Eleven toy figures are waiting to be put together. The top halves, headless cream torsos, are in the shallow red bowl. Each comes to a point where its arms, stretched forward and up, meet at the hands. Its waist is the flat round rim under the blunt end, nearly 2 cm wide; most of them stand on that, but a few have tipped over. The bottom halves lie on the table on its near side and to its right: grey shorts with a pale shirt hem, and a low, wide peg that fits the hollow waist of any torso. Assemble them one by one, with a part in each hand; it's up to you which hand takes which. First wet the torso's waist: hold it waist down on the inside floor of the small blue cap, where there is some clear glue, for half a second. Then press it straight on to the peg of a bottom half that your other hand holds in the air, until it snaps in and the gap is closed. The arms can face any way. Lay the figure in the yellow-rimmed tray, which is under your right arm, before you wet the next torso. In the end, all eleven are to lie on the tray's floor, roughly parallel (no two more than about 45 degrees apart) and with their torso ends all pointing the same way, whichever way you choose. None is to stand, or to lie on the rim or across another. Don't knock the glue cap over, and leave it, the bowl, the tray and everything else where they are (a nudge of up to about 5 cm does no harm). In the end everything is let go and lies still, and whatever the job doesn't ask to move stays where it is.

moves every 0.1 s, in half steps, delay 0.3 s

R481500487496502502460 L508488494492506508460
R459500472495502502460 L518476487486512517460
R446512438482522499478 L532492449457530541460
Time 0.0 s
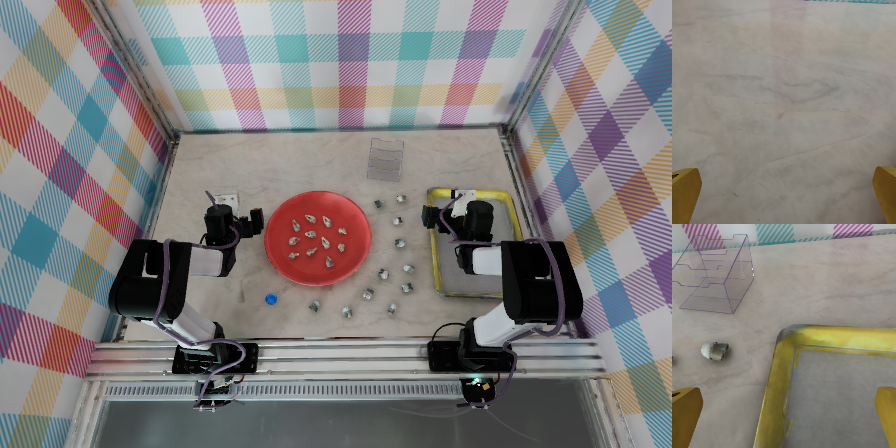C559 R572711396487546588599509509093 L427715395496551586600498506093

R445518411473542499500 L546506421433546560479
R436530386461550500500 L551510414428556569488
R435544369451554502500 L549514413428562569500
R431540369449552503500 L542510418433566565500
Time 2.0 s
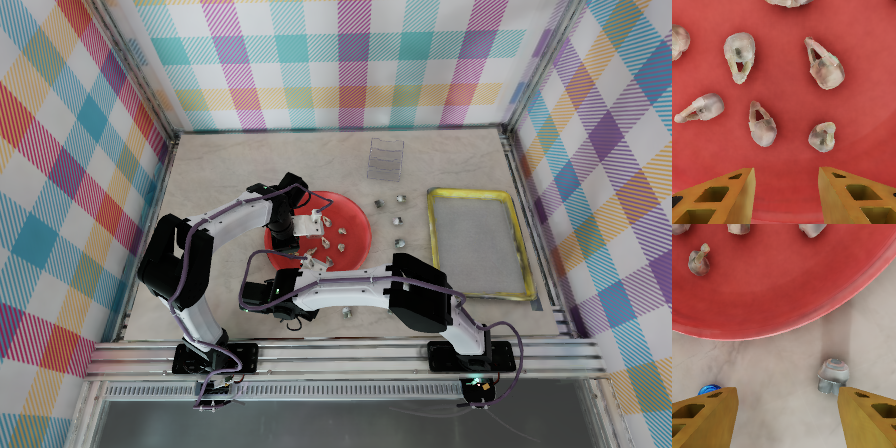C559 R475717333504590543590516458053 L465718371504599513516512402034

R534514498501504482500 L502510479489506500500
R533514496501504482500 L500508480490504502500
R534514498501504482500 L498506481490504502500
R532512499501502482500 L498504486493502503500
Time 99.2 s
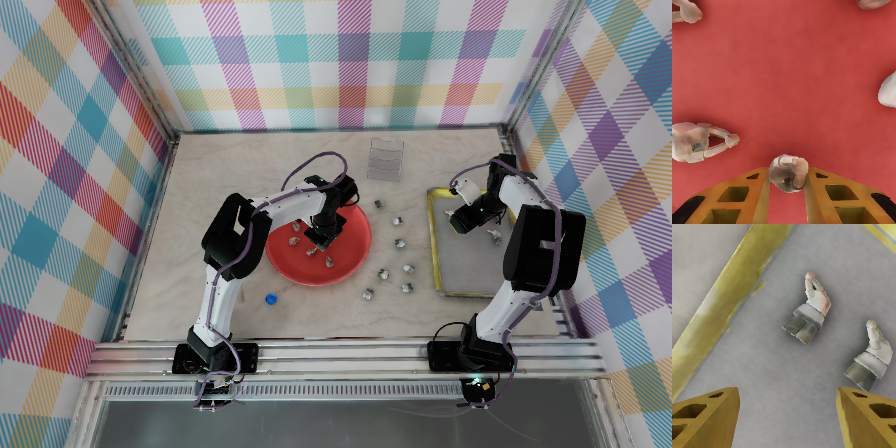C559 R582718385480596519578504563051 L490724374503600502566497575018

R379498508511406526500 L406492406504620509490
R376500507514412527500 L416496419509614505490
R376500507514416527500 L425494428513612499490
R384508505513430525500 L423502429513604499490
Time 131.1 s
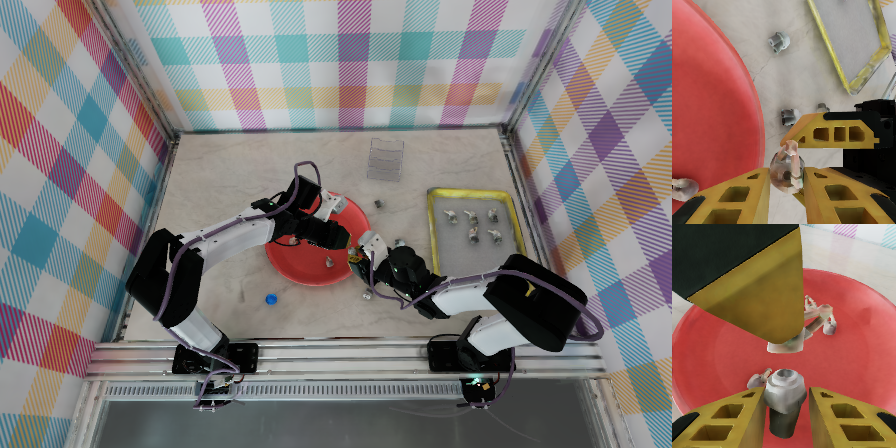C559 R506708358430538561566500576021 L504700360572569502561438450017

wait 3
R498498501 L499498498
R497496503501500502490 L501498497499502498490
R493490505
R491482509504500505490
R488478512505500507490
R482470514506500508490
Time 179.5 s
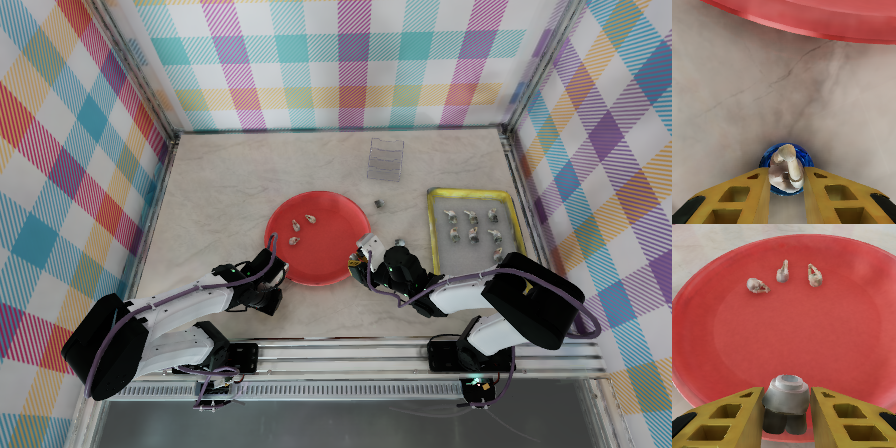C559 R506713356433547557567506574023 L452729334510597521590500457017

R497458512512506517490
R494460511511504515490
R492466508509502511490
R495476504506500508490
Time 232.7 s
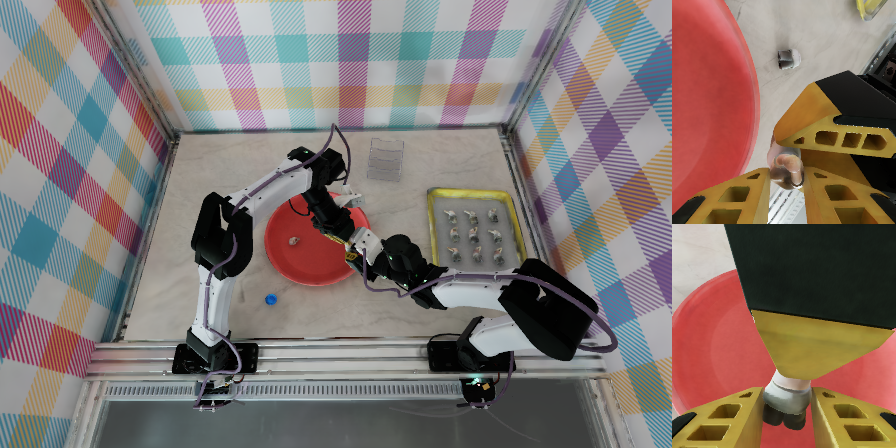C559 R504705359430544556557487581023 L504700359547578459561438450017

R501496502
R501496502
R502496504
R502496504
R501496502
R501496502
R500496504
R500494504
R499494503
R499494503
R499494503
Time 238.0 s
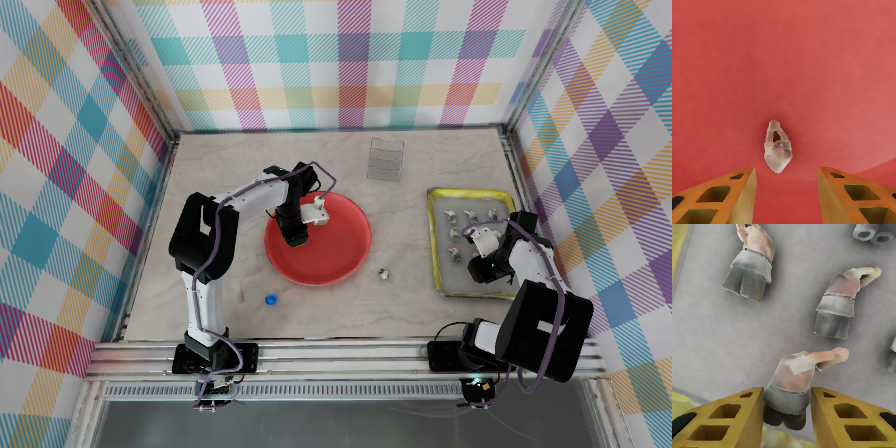C559 R591723350495598521593497537023 L467722376498600498540499409032

R490528467485500506490 L496500506
R489526465484500507490
R487526462482500508490
R487528460482500508490
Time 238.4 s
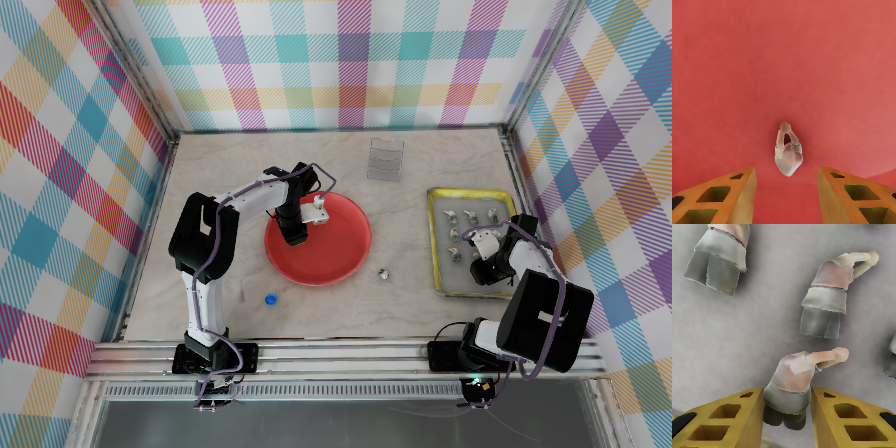C559 R593727350497598522593495537023 L466722378496600501540503409032

R488524464483502510490
R490516472488502507490
R493506484493500505490
R492502486495500504490
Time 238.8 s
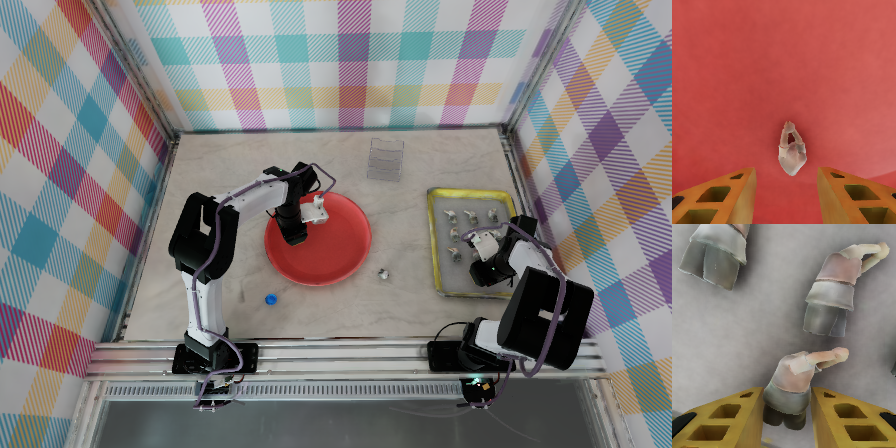C559 R593728349496598519593496537023 L466722378496600502540503409032

R491502491
R492500492
R494500492
R494500492
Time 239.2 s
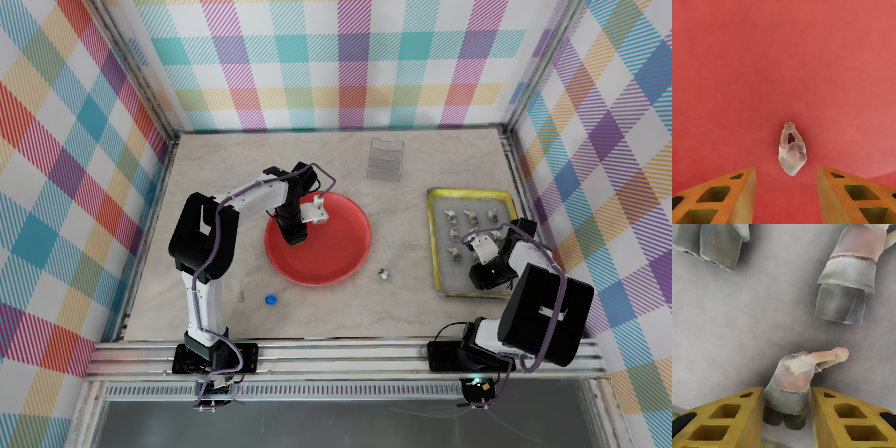C559 R593730347495598517593499537023 L466722378496600502540503409032

R494500492
R495500493
R495500493
R495500493
R496500495
R497500497
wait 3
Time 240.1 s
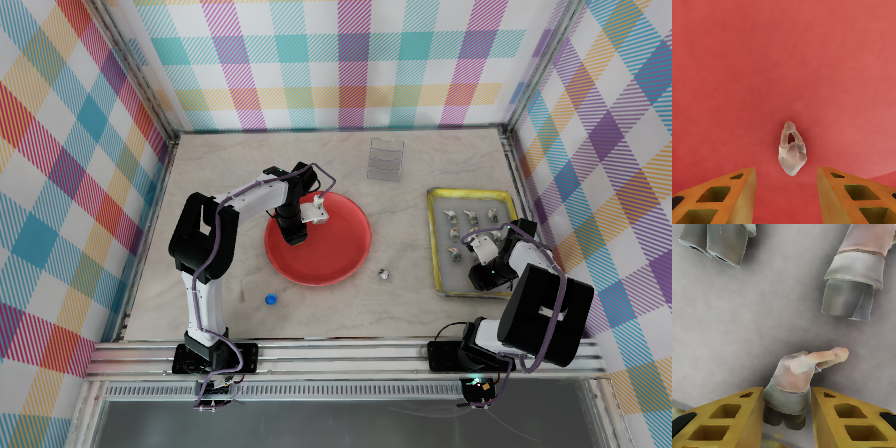C559 R593730346494599516593500537023 L466722378496600502541503409032

hold
R500500500500500500520 L497512499498500501500
R500500500499500498520 L495522498495498502500
R500500500500500500518 L494534496493498503500
R505498511 L492544492489498505500
R509498516507500495500 L494548492489498505500
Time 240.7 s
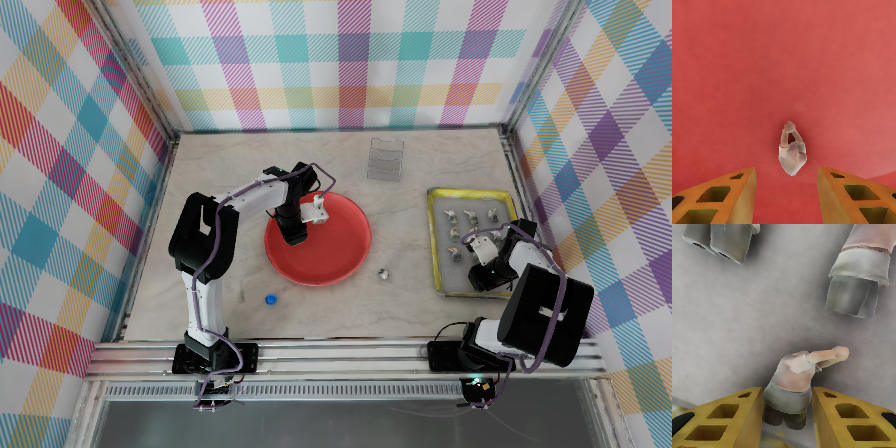C559 R592730345493599514593501537032 L466722378496600502541503409032

R507498516507500495500 L496546491489500505500
R507498516507500497500 L497534493493500503500
R509498516507500497500 L498530495495500502500
R507498512505500496500 L500524496
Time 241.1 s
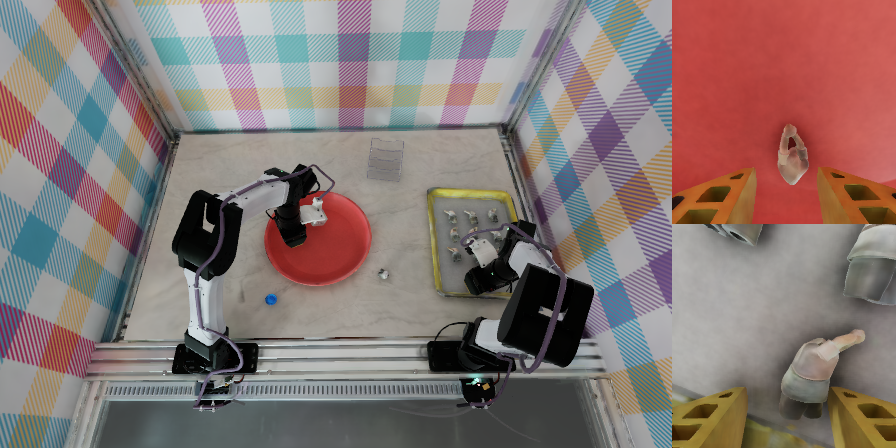C559 R591730344492599512593503537042 L465725378494600499542501409032

R505498511 L500524496
R503498507 L500524496
R504498505 L500524496
L498520496
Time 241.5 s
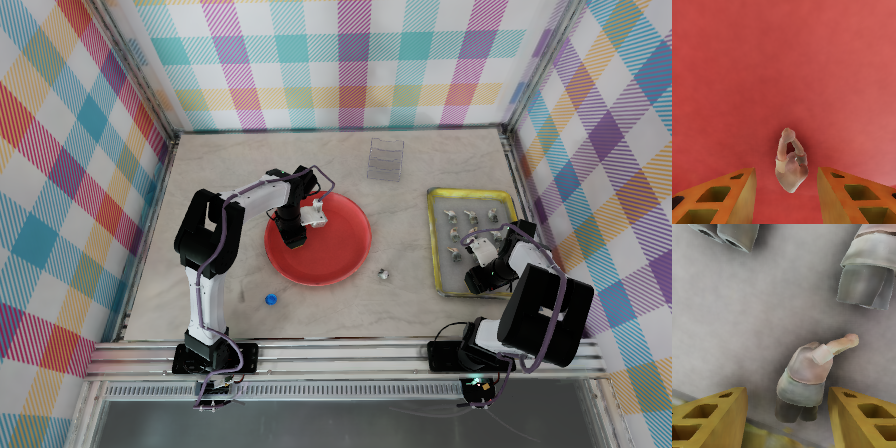C559 R592730345493599514593502537042 L464727378494600497542500409032

L498512496
hold
hold
hold
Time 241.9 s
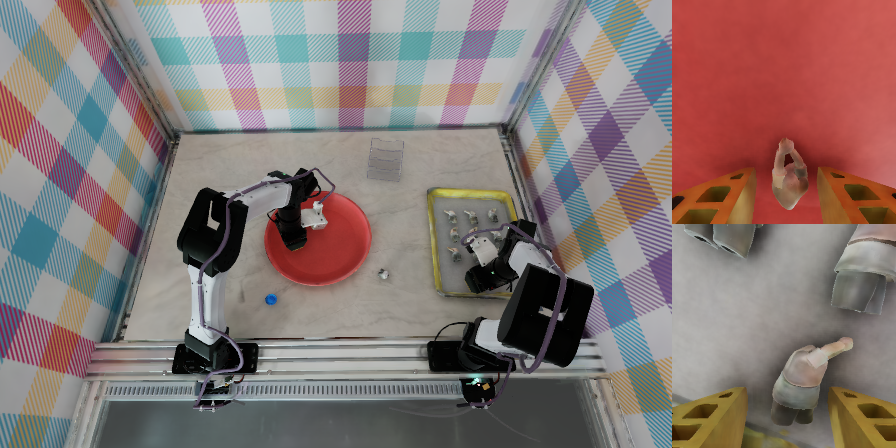C559 R592730345493599514593501537042 L464730377493600496542499409032

hold
hold
R501472502 L500500500500500500468
R501446502 L502500499500500500468
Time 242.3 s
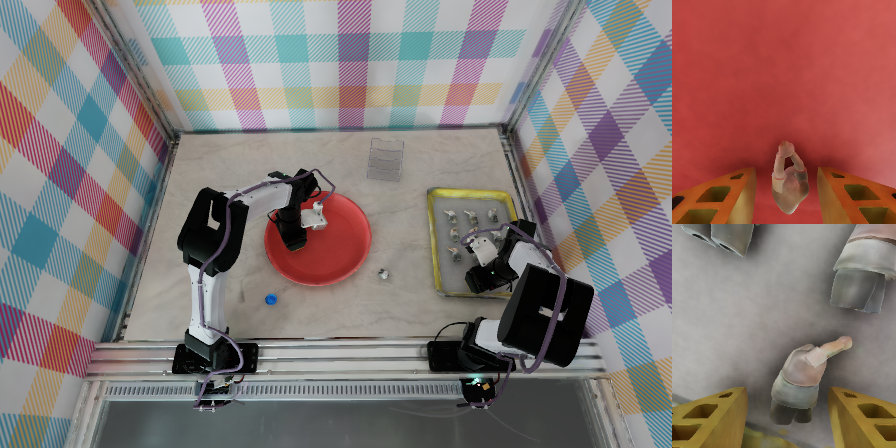C559 R592730345494599514593501537042 L464730377493600496542499409032

R459428505500492500500 L502500499500500500484
R411426502497484499500 L502500499500500500484
R356450491491480500500 L502500499500500500484
R336474485486484498500
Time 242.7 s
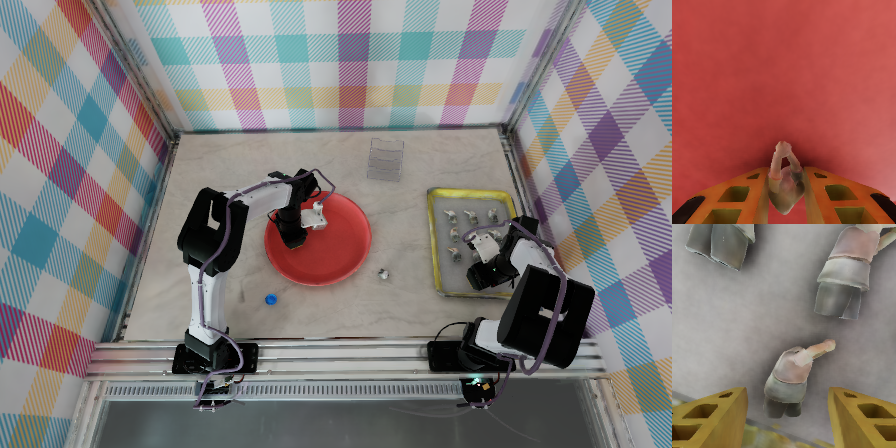C559 R593726348495599516593498538042 L464730377493600496542499409017

R334492486484482494500 L504478505505500498490
R338498495485478491500 L507454510510500493490
R346506507487476490500 L513432505503504481490
R347508511490474491500 L522408499495510469490
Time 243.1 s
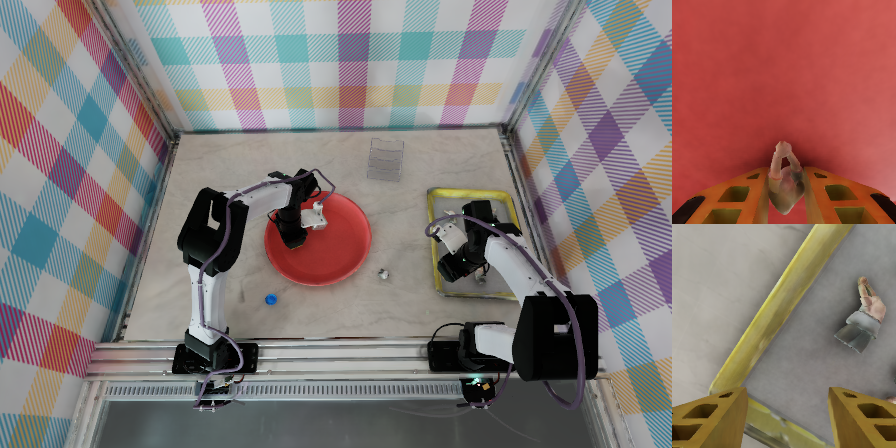C559 R568718350492599515582498557042 L464730377493600496542499409017

R366508518496480495500 L559404489487522431490
R381510522502484499500 L594408480484534395490
R430522516502492499500 L605424491496540382490
R469532509 L607434509510540380490
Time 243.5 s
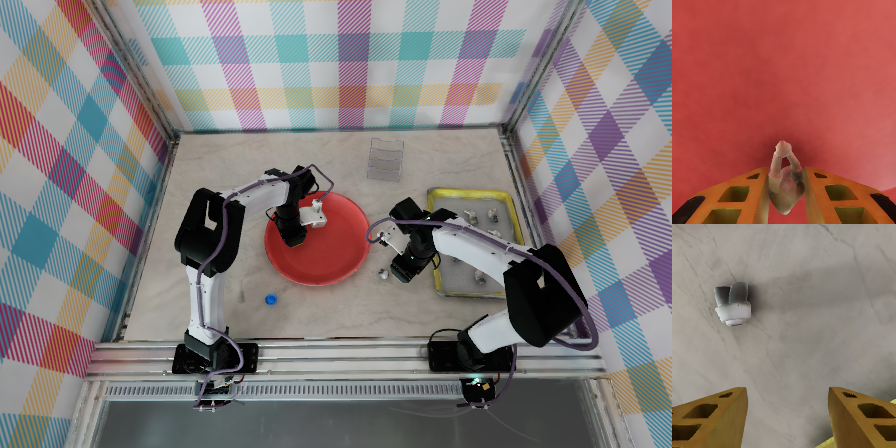C559 R539719350493600506567500574042 L465726378500600494541495409017

R496526506 L596442519521534384490
R503518503 L589442524526530386490
R506514499 L576460519524526395490
R510516498 L567478514521522403490
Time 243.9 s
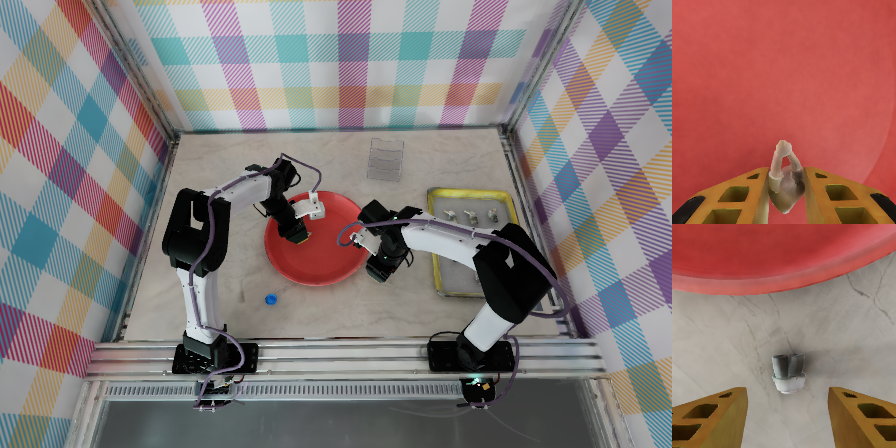C559 R527722352493600506562500579042 L475722376545588485523472407017

R511516495 L550508504514518424490
R511516495498502495500 L535524495508514439490
R511514495 L523516498507510457490
R509510496 L516508502509506470490
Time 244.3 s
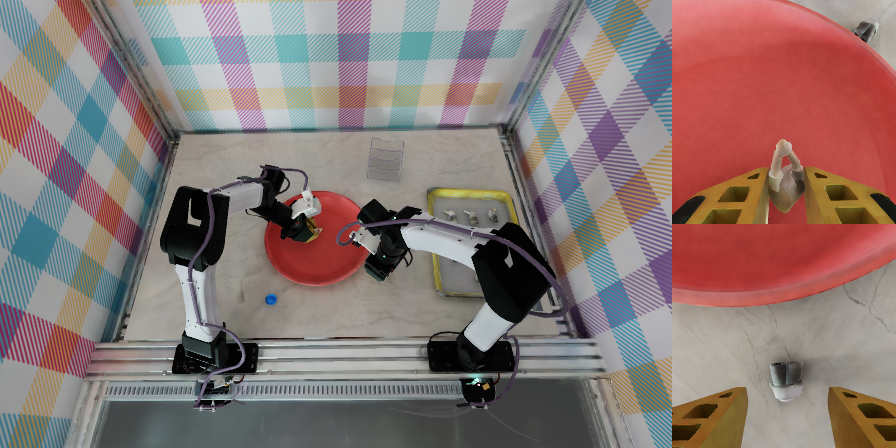C559 R526722353492599507562500578042 L484721378577562484504471404017

R505504498 L513492505510504478490
L510490502508504483490
L508490503505504487490
L507490501503504488490
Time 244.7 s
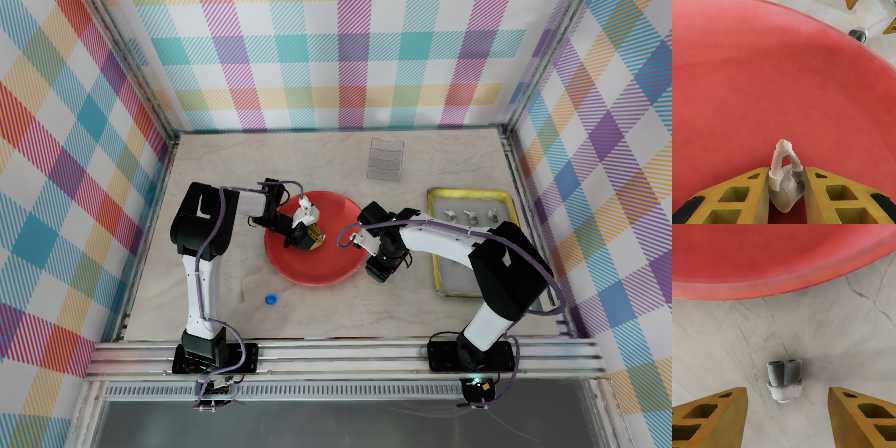C559 R527723352494600506563499578042 L486727376585550481497470405017

L506490499502504490490
L504490500502504490490
L504490500503502492490
L503490503503502492490
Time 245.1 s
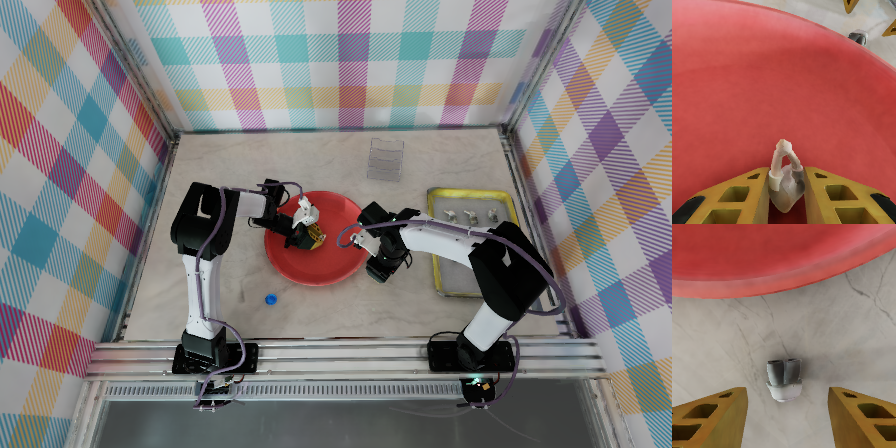C559 R527724352494600506563499578042 L487727376586548482495472404017

L503492503
L502494504
L502496504
L500498504
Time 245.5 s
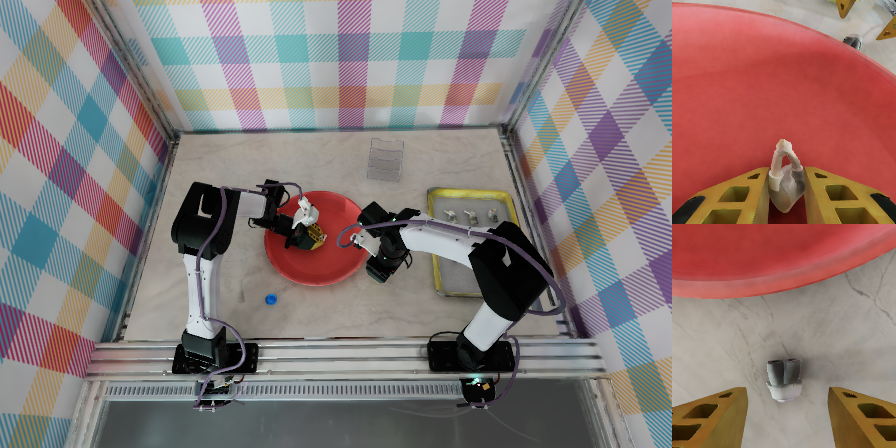C559 R527724352494600506563499578042 L487727376587545481494473404017

L500498504
hold
hold
hold
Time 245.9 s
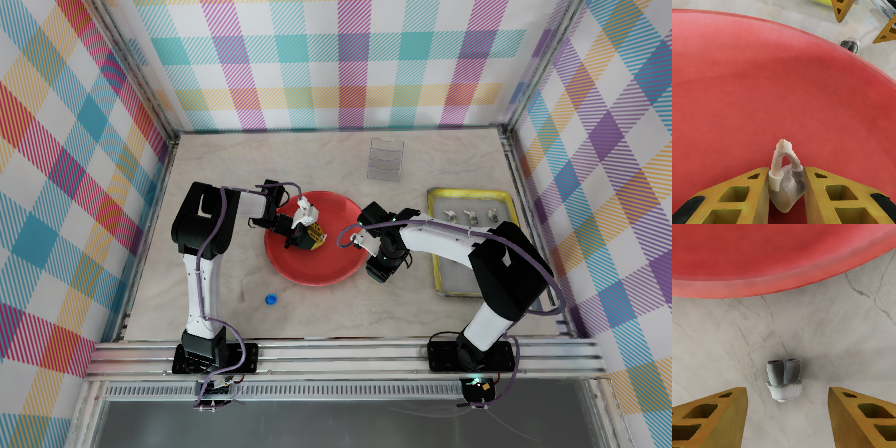C559 R527724352494600506563499578042 L487726376588544481493473404017

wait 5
R500510500502500504500 L500500500501500502519
R499522498505500507500 L500500500500500500518
R499530498503500507500 L500500500500500500516
R495528502504500509500
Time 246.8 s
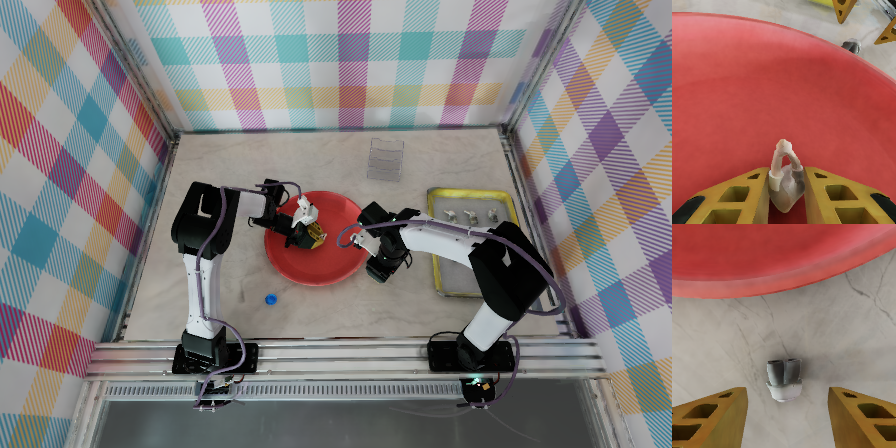C559 R528724352494600506563499578042 L487726377588544481493474404018

R488518507503500507500
R490518507500500504500
R493516505 L500482500500500504500
R495512502 L500464500
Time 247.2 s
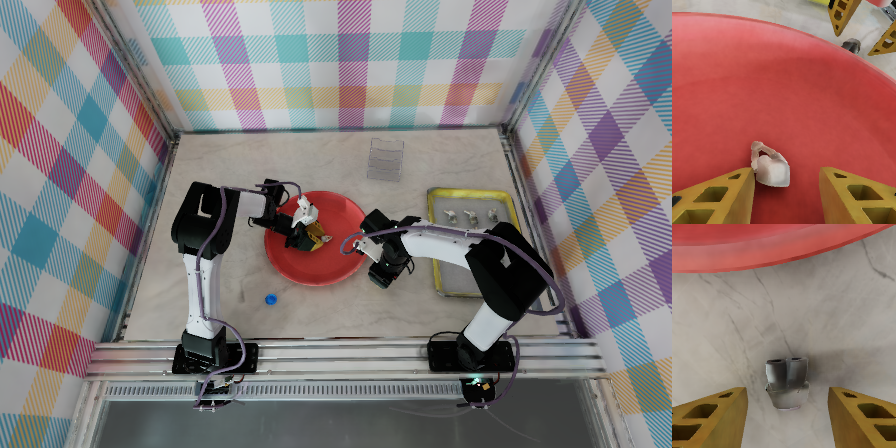C559 R529729350494600506563499578042 L487726377588544481493474404034

R495506502 L493466488499500533500
R495504502 L483470472494500562500
R496504502 L465480476503498595500
R497504499 L453494482510496620500
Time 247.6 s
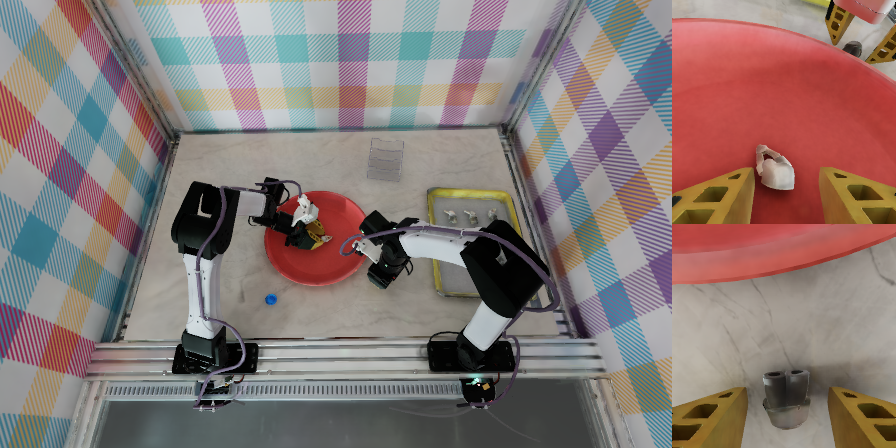C559 R529731351494600506563499578042 L487725378588545482493474404034

R497504499 L448496481513494623500
R498504501 L443490479511492620500
L451478482512492606500
L460466489516494596500
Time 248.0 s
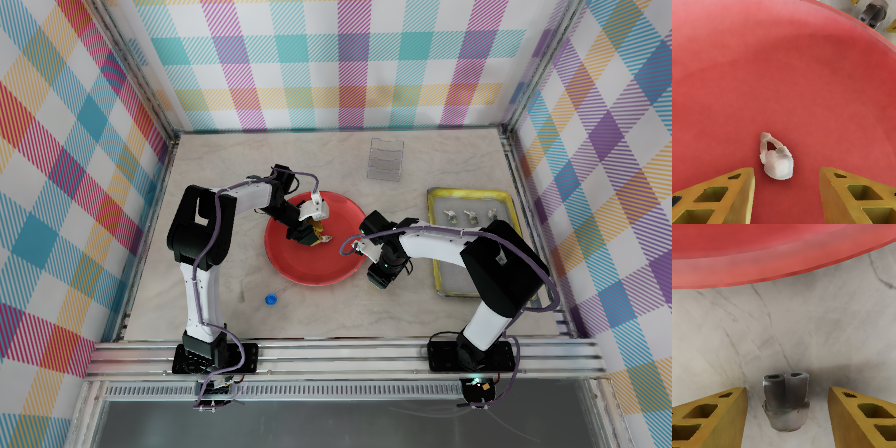C559 R529731351494600507563499578042 L486723378565575485501479402034

L472470491516496580500
L477486488509494570500
L476502486505494555500
L477506488502494543500
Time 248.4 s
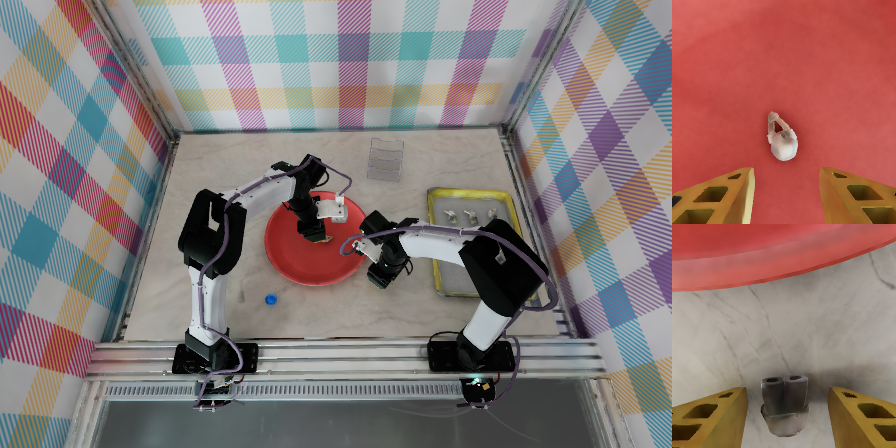C559 R528731351493600506563499578042 L487718379527596494506492401034

L473500488501494532500
L475496489502494523500
L475498487500496520500
L476500486499496518500
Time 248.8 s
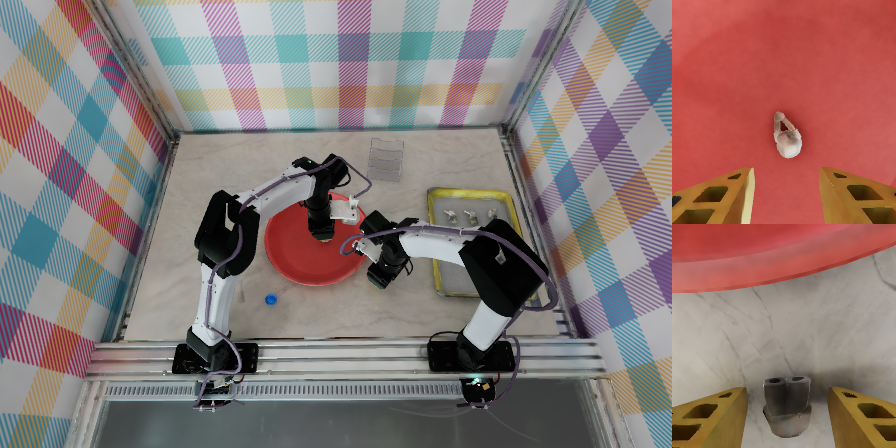C559 R528731351493600506563500578042 L489717379508600498507498400034

L479500487499496518500
L481500487500498515500
L484500489499498513500
L488500492500498509500
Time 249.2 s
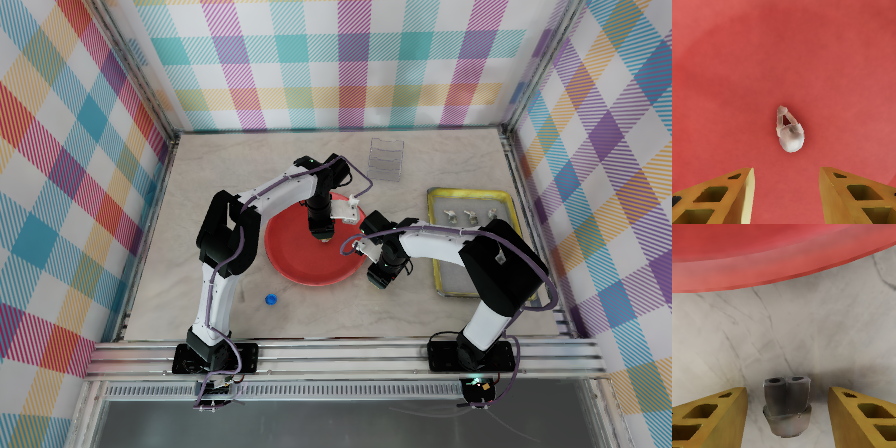C559 R528731351493600506563500578042 L488717379505600499508498400034

L491500495501498506500
hold
hold
hold
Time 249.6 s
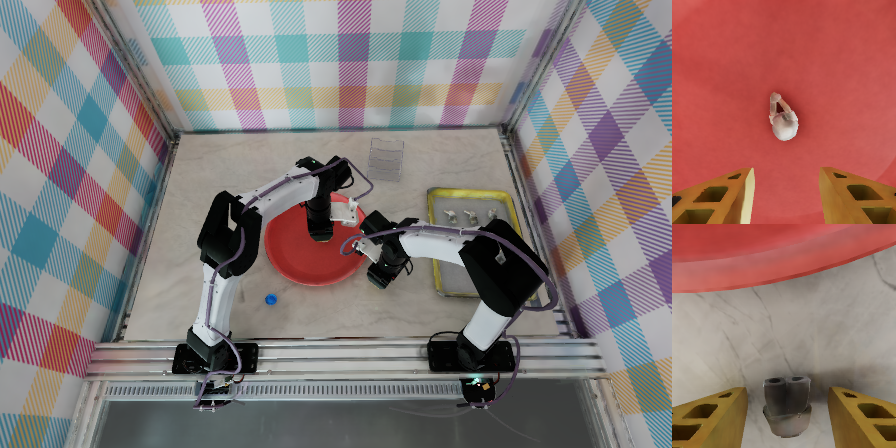C559 R528731351493600506563500578042 L486717378499600498509499400034

hold
hold
R500500500499498498460
R500500500499498498460
R500500500499498498477
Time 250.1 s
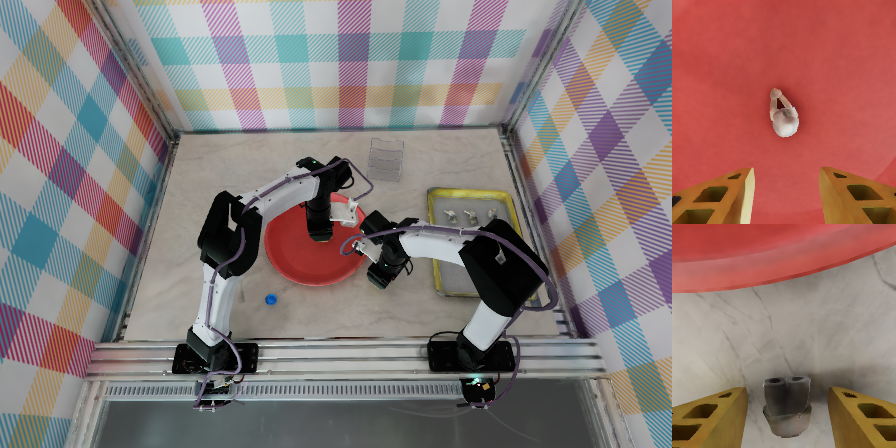C559 R528731351493600506563500578042 L485717378498600499509499400034

R498500501500498500477
R498498501500500500477
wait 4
R499476503
R499454503
R509432496499484498490
R521416488499470498490
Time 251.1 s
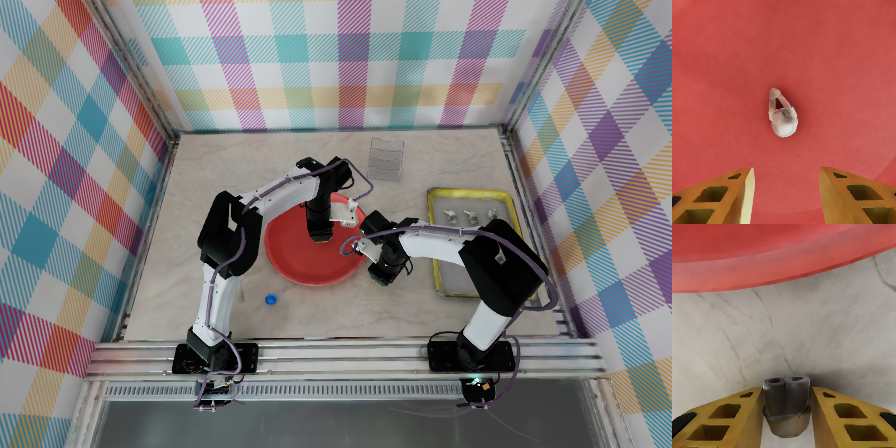C559 R528731351493600506563500578023 L485717378498600499509499400034

R539430479499430498490
R548452474497396499490
R550478469497384499490 L506502499508496503492
R549492467496384500490 L510506498515492509492
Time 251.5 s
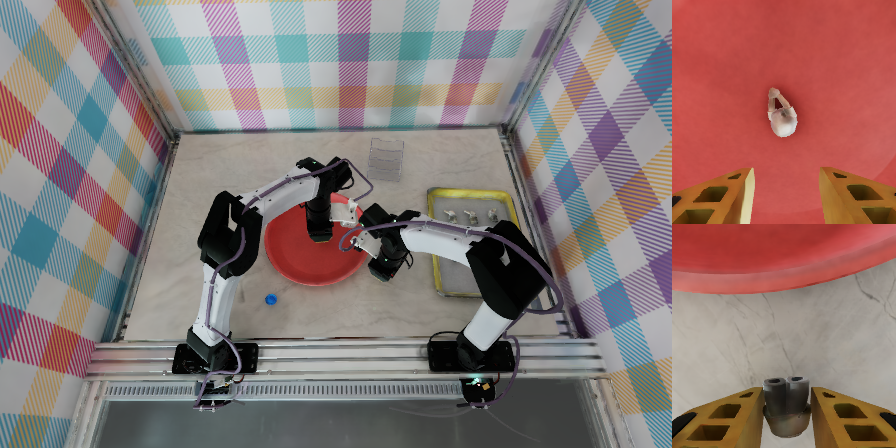C559 R528724352493600505556499583023 L485717378498600499509499400034

R547498464496388502490 L509502516544474520495
R547500462495390504490 L508494538569458528500
R547502462496392506490 L510488537578456529500
R545504463496394506490 L516480530580458522500
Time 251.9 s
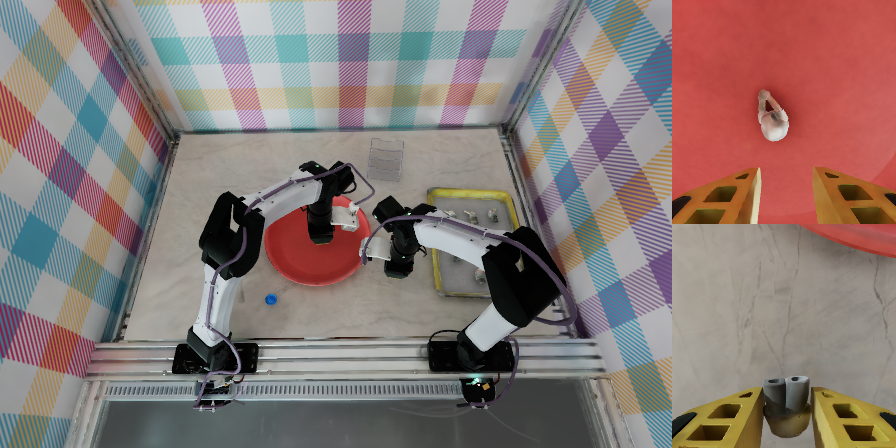C559 R534721352493600502516499599023 L485719376495600499510499400027

R545508463496402506490 L514482522568466516500
R544510461494410507490 L514486518558472512500
R537518464494430507490 L512486521546480506500
R526524471497444508490 L508492518535484504500
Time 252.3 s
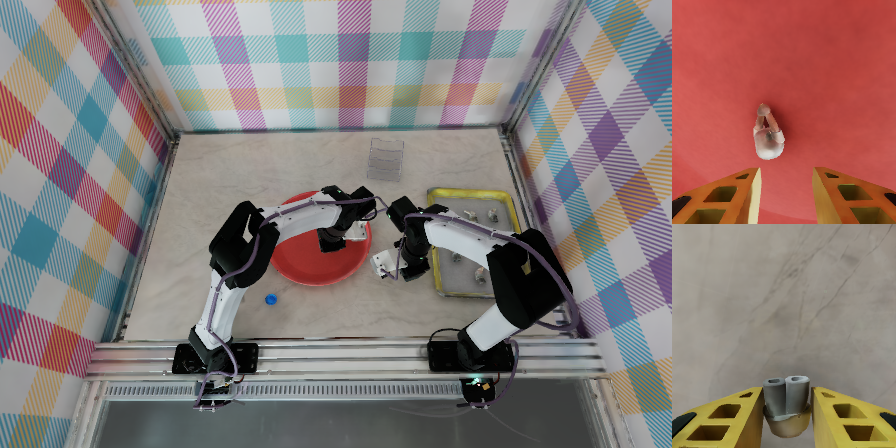C559 R542723350492600497461500592023 L488723374476594524520529407027

R515528474497464508490 L501498517523488503500
R506532480496478506490 L500498520518492501500
R502524484498488505490 L497500519513494501500
R500518485497494503490 L497502519512496501500
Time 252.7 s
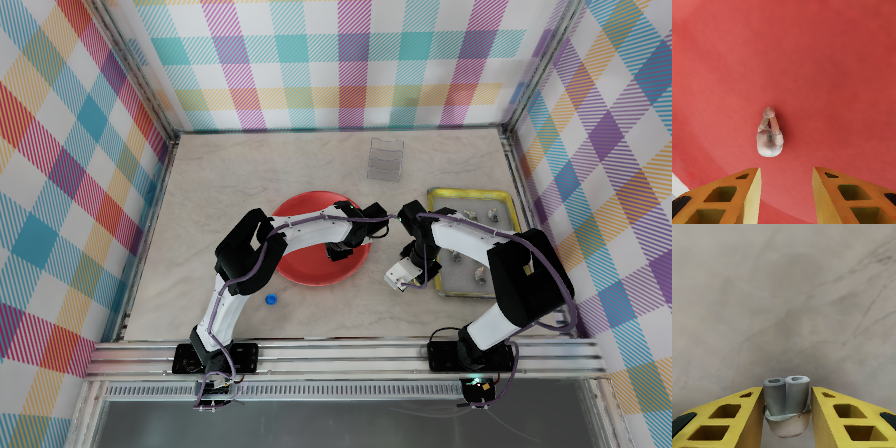C559 R547727347493599492434501575023 L491722373470588538525546415027

R502510484497498503490 L498500516510496502500
R502506484 L498500516510496502500
R503506481495498502490 L499500513507496501500
R504506479493498503490 L500502511505498502500
